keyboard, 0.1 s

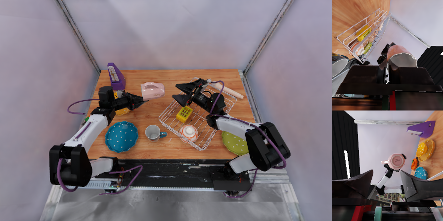R 43 564 442, -79 -19 58, -15 98 11, 90. L -118 618 434, 80 29 52, -4 -85 53, 6. Camera 855, -1 86 51, 100 2 0

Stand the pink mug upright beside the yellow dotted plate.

R> d1 r2 s3 l2 L> a1 f4 w5 k1 j4 x6
